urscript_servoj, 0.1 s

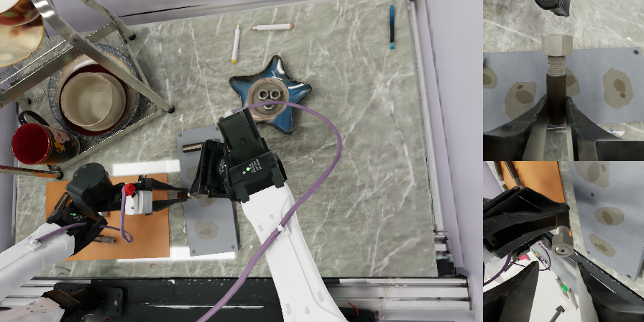R joints 24 109 82 -43 -41 37, 302 -29 133, -3 71 -70, -10 -70 -70, 44. L joints -24 100 38 27 58 27, 283 40 73, 7 -95 -29, -100 -9 4, 20. Camera 304 -194 707, 10 15 -98, 3 -99 -14
servoj([0.4156, 1.9083, 1.4252, -0.7527, -0.7162, 0.6513]) # right
rq_move(128) # right
servoj([-0.4115, 1.7438, 0.6631, 0.4788, 1.0078, 0.4797]) # left
rq_move(196) # left

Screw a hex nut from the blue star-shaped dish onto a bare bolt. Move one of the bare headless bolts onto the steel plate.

servoj([0.3702, 1.9600, 1.5538, -0.9057, -0.6023, 0.4758]) # right
rq_move(127) # right
servoj([-0.4234, 1.7338, 0.7735, 0.2423, 0.9435, 0.5648]) # left
rq_move(255) # left
